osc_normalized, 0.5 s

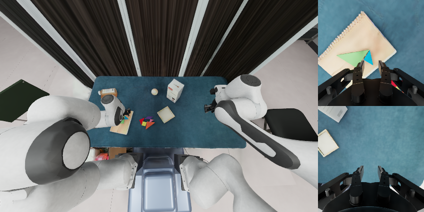R 358 -336 244, 0 0 -100, 6 -100 0, 36. L 356 290 58, 1 -1 -100, 64 -77 1, 36. Camera 104 2 879, 40 1 -92, 3 -100 0

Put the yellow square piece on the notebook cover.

[0.000, 0.000, 0.000, 0.000, 0.000, 0.000, 0.14, -0.038, -0.139, 0.018, 0.010, -0.005, -0.565, 0.01]
